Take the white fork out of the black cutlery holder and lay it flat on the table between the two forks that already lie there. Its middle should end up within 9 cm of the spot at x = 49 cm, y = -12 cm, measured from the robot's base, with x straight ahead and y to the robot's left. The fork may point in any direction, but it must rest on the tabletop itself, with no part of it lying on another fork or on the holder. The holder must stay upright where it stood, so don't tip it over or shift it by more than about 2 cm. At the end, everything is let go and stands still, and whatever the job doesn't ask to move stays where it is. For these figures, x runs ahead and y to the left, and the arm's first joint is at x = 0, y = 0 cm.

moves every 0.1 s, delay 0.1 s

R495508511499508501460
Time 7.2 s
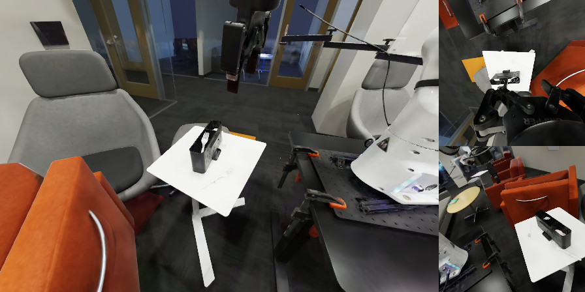C538 R511524334501598521453519414088e623418322

R490516523498515502460
R485524533497522503460
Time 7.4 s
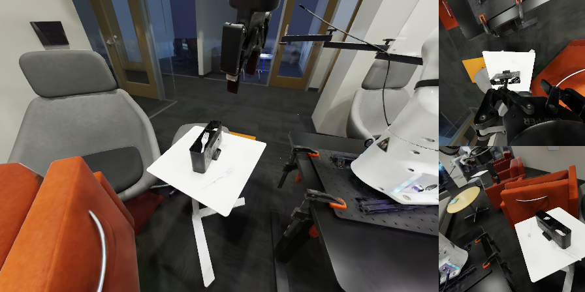C538 R511524334502598520451519415082e623418322

R480529539497525503464
R478532540497526503473
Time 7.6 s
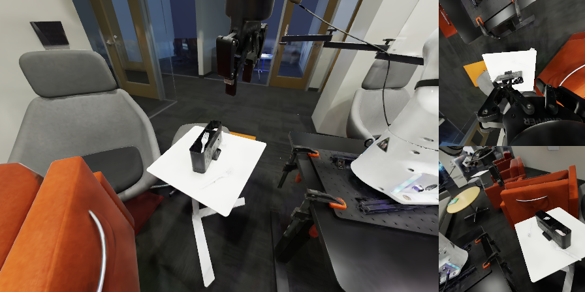C538 R510527339503598519442517421063e620418323

R476531539497526503482
R474530538497526503491
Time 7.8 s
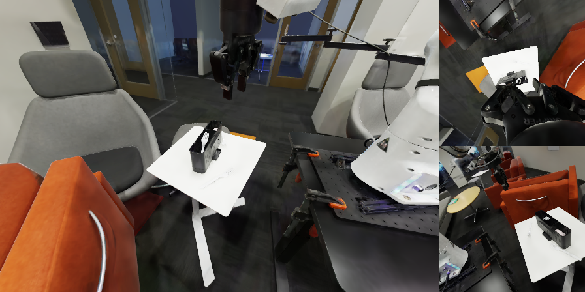C538 R508532345504599516431514429045e615418325

R473529538497526504500
R473529538498527504500
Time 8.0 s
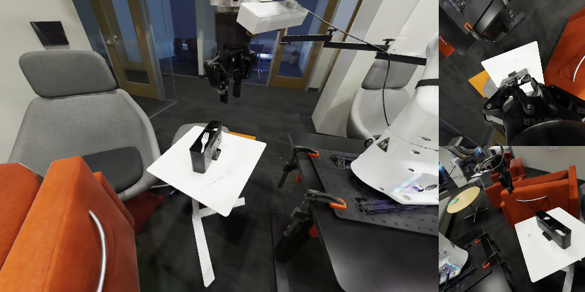C538 R506537350505599513423512438041e610419328

R473530538498527503500
R474531537498527503500
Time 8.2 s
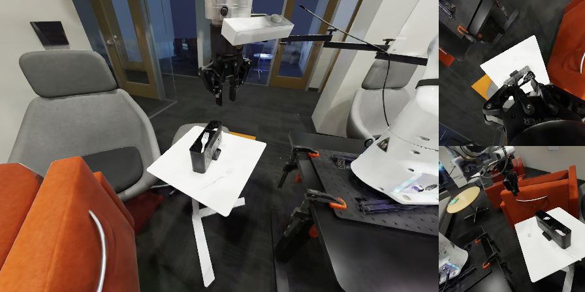C538 R503541355505599511415510449041e605420331

R473532537498526503500
R474534537498526503500
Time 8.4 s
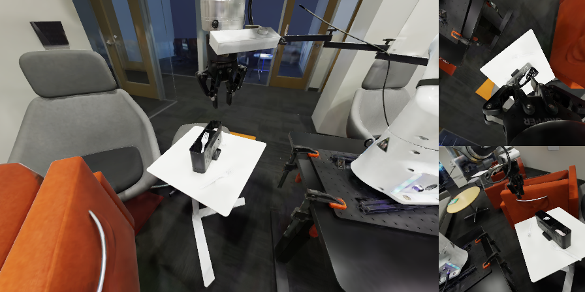C538 R501546360505599509408508461041e600421334

R474535537498527504500
R475536536498527504500
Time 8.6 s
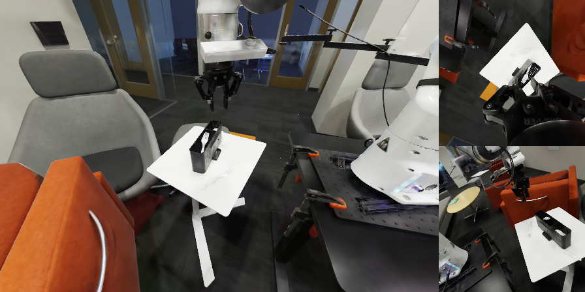C538 R499551365505600507404507473041e595423337

R475537534497527504500
R480526524498519503500
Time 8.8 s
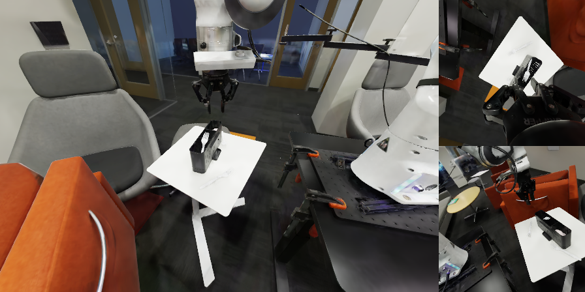C538 R497556371504600506401505485041e590425340

R481525520497518503500
R481523517497518503500
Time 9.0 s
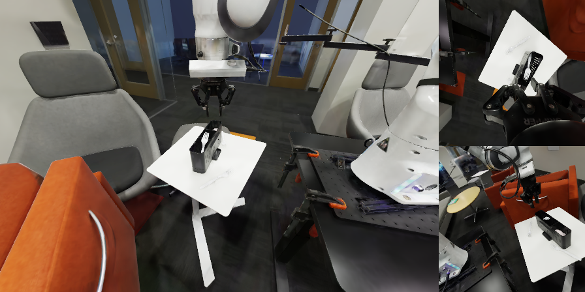C538 R495561374504600505400504495041e586427343

R482522517497518503500
R485516514498513502500
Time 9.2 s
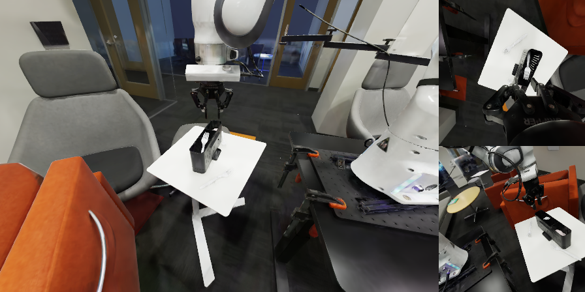C538 R494564376503600503400503503041e583429345

R486515512498511502500
R487513510499510503500
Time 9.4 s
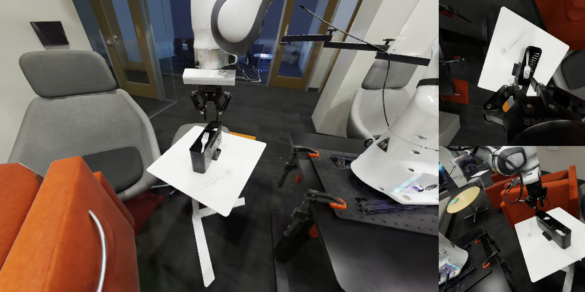C538 R493567378503600502400503509041e581431346

R487512509499510503500
R489511509499510503500
